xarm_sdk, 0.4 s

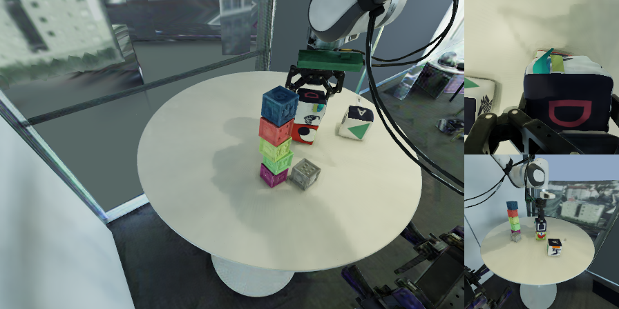R 665 -62 136, -2 0 -100, 71 70 -1, 88. Camera 294 433 518, 59 -35 -72, -53 -85 -2
arm.set_servo_cartesian([665.0, -62.2, 135.7, -179.3, -0.9, 134.3])
arm.set_gripper_position(850)

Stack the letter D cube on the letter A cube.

arm.set_servo_cartesian([665.1, -62.8, 131.0, -179.2, -0.9, 134.3])
arm.set_gripper_position(339)
